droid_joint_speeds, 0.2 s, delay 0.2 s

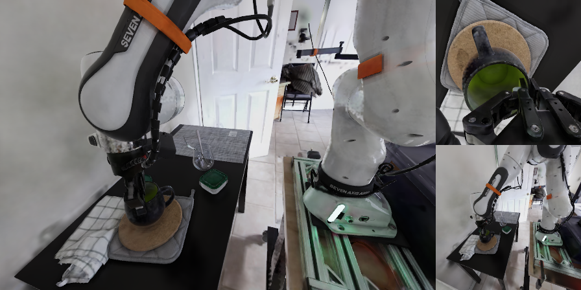R joints 8 13 13 -131 15 144 -28, 488 225 126, -5 19 -98, -59 79 19, 8. Camera 208 414 479, 28 -80 -54, -95 -30 -4

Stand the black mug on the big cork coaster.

[-0.01, 0.01, 0.01, 0.00, -0.01, 0.00, 0.01, 1.00]
